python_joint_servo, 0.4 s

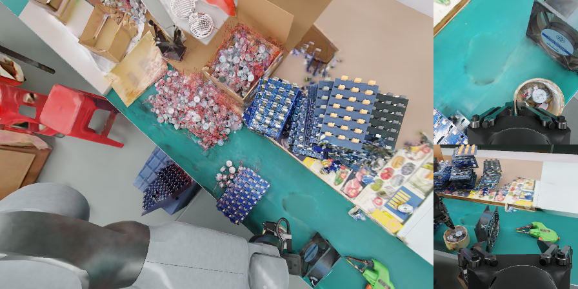R joints 42 -62 -107 139 41 -20 -17, 290 -322 212, 77 23 -59, 28 -96 -2, 89. L joints 150 85 -77 -85 -129 32 -27, 427 -64 45, 13 -15 -98, -75 -67 0, 6. Camera 559 113 719, -7 22 -97, 63 -75 -21
right.servo_j([0.741, -1.079, -1.859, 2.427, 0.718, -0.352, -0.305])
right.gripper.move(0.089)
left.servo_j([2.610, 1.491, -1.346, -1.489, -2.254, 0.554, -0.465])
left.gripper.move(0.006)

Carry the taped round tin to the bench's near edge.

left.servo_j([2.611, 1.490, -1.347, -1.494, -2.252, 0.546, -0.475])
left.gripper.move(0.016)
